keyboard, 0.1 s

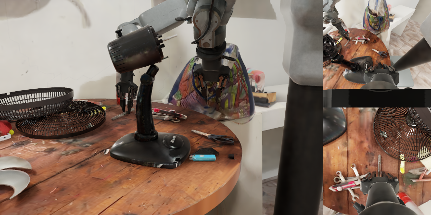R -140 391 1302, -3 100 -5, -86 0 51, 27. L 142 232 897, 12 85 52, 98 0 -22, 26. Camera 411, 0 28 96, 100 -1 0

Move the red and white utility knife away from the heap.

R> d5 r21 s1 e2 L> x1
